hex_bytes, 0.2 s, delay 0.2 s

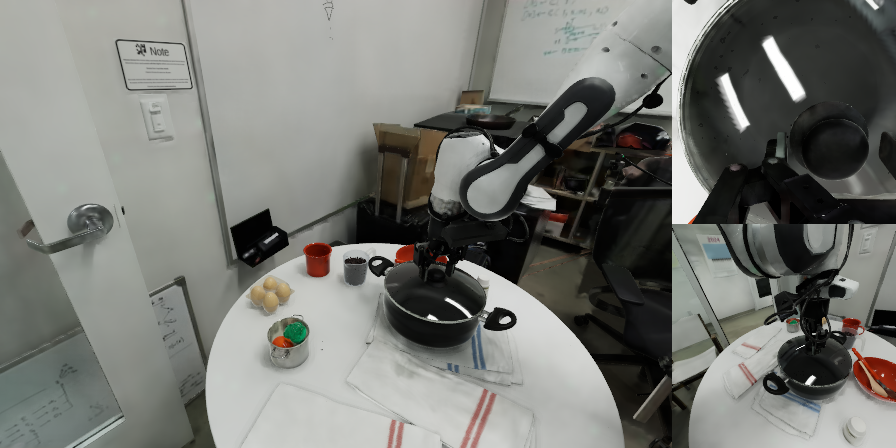R 250 473 653, -1 100 -2, -95 -2 -30, 70. Camera 617, 0 45 89, 100 -1 0

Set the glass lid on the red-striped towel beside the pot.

80080080080080080036E
